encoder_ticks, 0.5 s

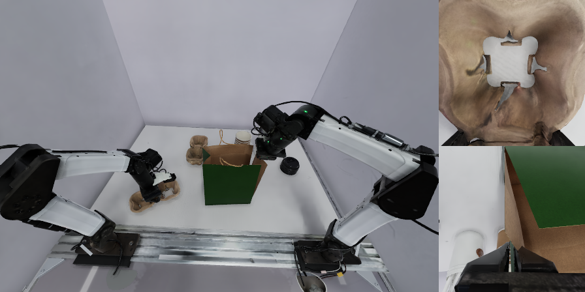R joints 48 91 94 -72 10 44, 255 -152 252, 36 16 -92, -8 99 14, 4. L joints -26 81 40 -44 3 31, 199 292 44, 6 -9 -99, -85 -53 0, 70. Camera -177 12 696, 74 0 -67, 3 -100 3
2599,3083,3120,1232,2157,2550,4,1751,2967,2504,1551,2085,2399,70

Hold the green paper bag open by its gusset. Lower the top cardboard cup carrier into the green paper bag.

2599,3083,3120,1232,2157,2550,3,1774,2864,2639,1360,2145,2442,66
